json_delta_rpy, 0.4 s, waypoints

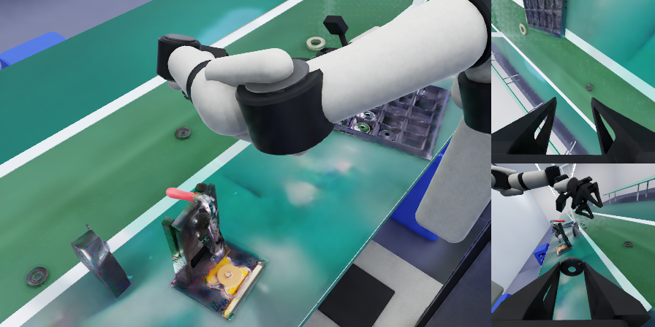R 355 -59 189, 12 99 -7, 92 -14 -36, 39. L 487 140 218, 30 -51 -81, -34 73 -59, 57. Camera -41 650 762, 44 -52 -73, -76 -65 0

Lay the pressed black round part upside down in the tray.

{"right": {"position": {"x": -64.0, "y": -94.4, "z": -30.0}, "rotation": {"roll": -29.1, "pitch": -5.8, "yaw": 15.8}, "grip": 0.33}, "left": {"position": {"x": 78.1, "y": 1.1, "z": -60.0}, "rotation": {"roll": 22.7, "pitch": -9.0, "yaw": -4.0}, "grip": 0.64}}
